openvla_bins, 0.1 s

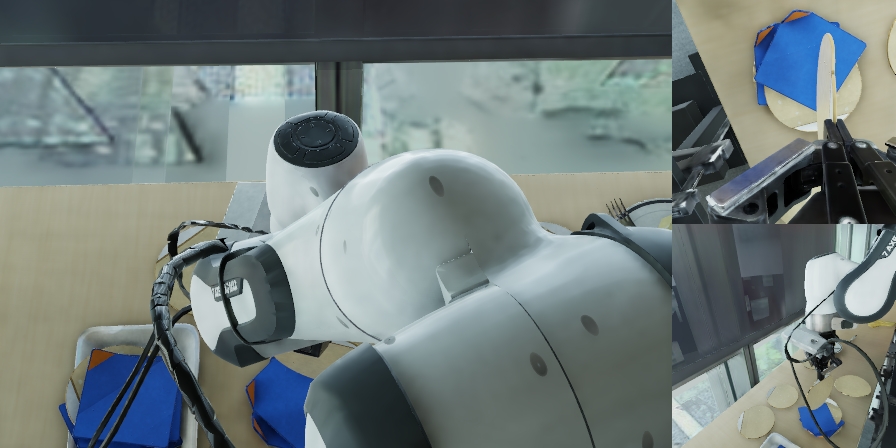R -14 115 1157, 0 53 85, 26 -82 52, 3. Camera 1211, 0 -53 -85

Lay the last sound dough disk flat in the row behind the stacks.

130 125 130 128 128 128 9
